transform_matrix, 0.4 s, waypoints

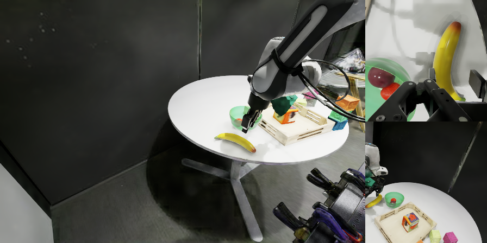R 533 -18 104, 15 1 -99, -20 98 -2, 51. Camera 198 525 542, 69 -46 -56, -57 -82 -4
matrix: -0.969 -0.197 0.150 0.533 -0.197 0.980 0.014 -0.018 -0.150 -0.016 -0.989 0.104; gripper: 0.051

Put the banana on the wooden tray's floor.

matrix: -0.976 -0.153 0.154 0.551 -0.153 0.988 0.007 -0.018 -0.153 -0.016 -0.988 0.024; gripper: 0.052
